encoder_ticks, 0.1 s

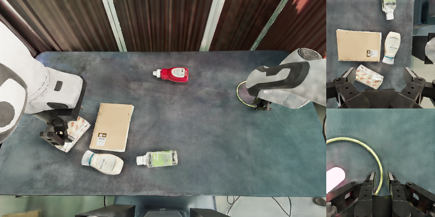R joints -12 29 -5 -122 5 151 25, 548 -418 24, 1 0 -100, -100 0 -1, 22. L joints 0 -40 0 -154 -1 112 45, 326 248 296, -2 -1 -100, -100 0 2, 85. Camera 168 -5 749, 43 2 -90, 4 -100 0
1911,2380,1996,661,2101,3767,2327,22,2053,1593,2048,299,2041,3325,2563,85

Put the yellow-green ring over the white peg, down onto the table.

1915,2345,1991,654,2096,3739,2330,22,2053,1593,2048,299,2041,3325,2563,85
